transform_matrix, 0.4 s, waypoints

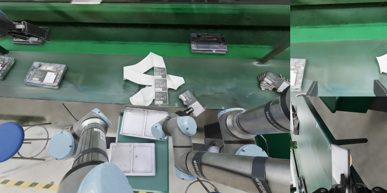R 239 -231 22, 50 -68 -54, -32 43 -84, 10. L 370 441 431, 48 0 -88, -2 -100 -1, 87. Camera 51 15 753, 33 6 -94, 7 -100 -4
right matrix: -0.806 -0.320 0.498 0.239 -0.592 0.433 -0.680 -0.231 0.002 -0.843 -0.538 0.022; gripper: 0.010
left matrix: 0.877 -0.019 0.480 0.370 -0.022 -1.000 0.001 0.441 0.479 -0.011 -0.878 0.431; gripper: 0.087

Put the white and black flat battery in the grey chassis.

right matrix: -0.806 -0.318 0.498 0.243 -0.591 0.439 -0.676 -0.238 -0.004 -0.840 -0.543 0.048; gripper: 0.000
